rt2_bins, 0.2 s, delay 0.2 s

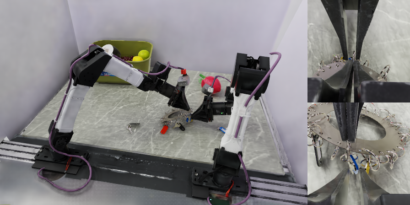R 285 -197 57, 10 96 -26, 99 -11 -1, 13. L 286 -165 100, -11 -93 -35, -99 12 1, 2. Camera -452 -143 705, 77 14 -62, 17 -98 0

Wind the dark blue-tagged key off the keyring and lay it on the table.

0 128 128 128 128 128 128 218 128 128 128 128 128 128 255
